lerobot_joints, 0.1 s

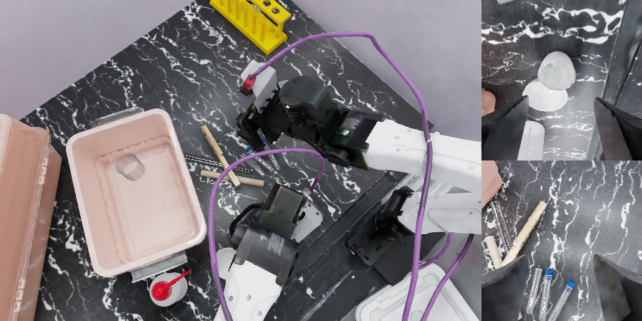R joints 15 75 39 5 -1 0, 364 -205 131, 83 23 -52, 27 -96 0, 67. L joints -67 111 89 -59 3 22, 149 -35 84, 1 -16 -99, -100 -1 0, 70. Camera 152 6 776, 23 -20 -95, -66 -76 1
{"right_j1.pos": 14.7, "right_j2.pos": 74.6, "right_j3.pos": 39.2, "right_j4.pos": 4.7, "right_j5.pos": -0.8, "right_j6.pos": 0.3, "right_grip.pos": 74, "left_j1.pos": -67.0, "left_j2.pos": 111.4, "left_j3.pos": 88.8, "left_j4.pos": -58.8, "left_j5.pos": 3.2, "left_j6.pos": 22.1, "left_grip.pos": 77}

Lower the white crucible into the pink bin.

{"right_j1.pos": 14.7, "right_j2.pos": 74.6, "right_j3.pos": 39.2, "right_j4.pos": 4.5, "right_j5.pos": -0.8, "right_j6.pos": 0.3, "right_grip.pos": 74, "left_j1.pos": -66.3, "left_j2.pos": 111.7, "left_j3.pos": 88.4, "left_j4.pos": -58.0, "left_j5.pos": 3.8, "left_j6.pos": 23.1, "left_grip.pos": 76}
